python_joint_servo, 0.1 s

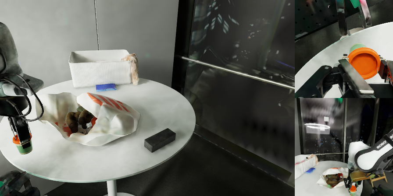R joints 8 -34 30 -169 24 137 40, 261 171 105, 0 0 -100, 41 91 0, 49. Camera -34 -367 516, 82 35 -46, 41 -91 3
arm.servo_j([0.142, -0.588, 0.528, -2.947, 0.424, 2.394, 0.692])
arm.gripper.move(0.049)

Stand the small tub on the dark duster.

arm.servo_j([0.108, -0.614, 0.485, -2.919, 0.385, 2.340, 0.658])
arm.gripper.move(0.009)
